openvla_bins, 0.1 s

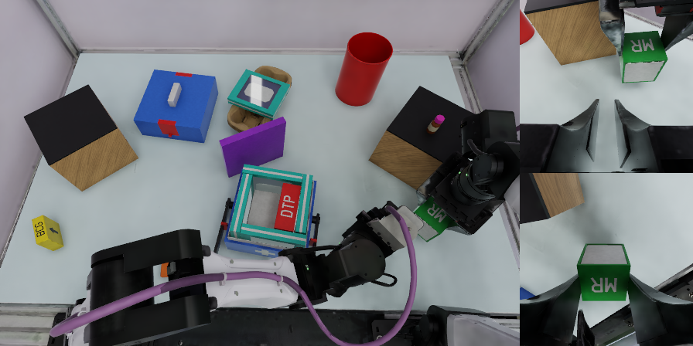R 349 75 633, 25 24 94, 66 66 -35, 60. L 239 98 629, 73 -48 48, 65 70 -29, 20. Camera 707, -1 -45 -89

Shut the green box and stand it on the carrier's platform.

128 128 128 128 128 128 54 114 107 126 128 124 131 57
